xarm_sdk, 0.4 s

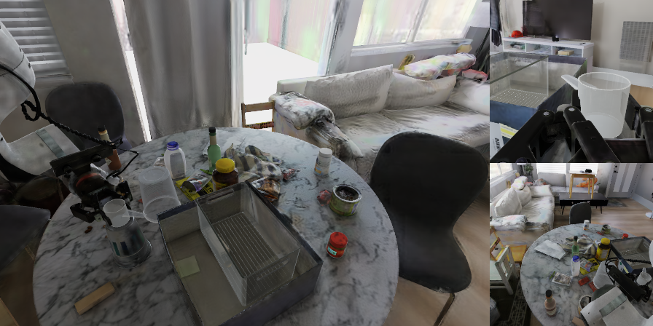R 395 -44 146, -11 -99 0, -99 11 1, 45. Camera 222 -515 583, 68 46 -57, 57 -82 1
arm.set_servo_cartesian([395.1, -43.8, 146.2, 80.9, -89.7, 2.6])
arm.set_gripper_position(433)

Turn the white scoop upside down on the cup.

arm.set_servo_cartesian([394.5, -42.7, 181.9, -83.3, -89.1, 166.7])
arm.set_gripper_position(45)
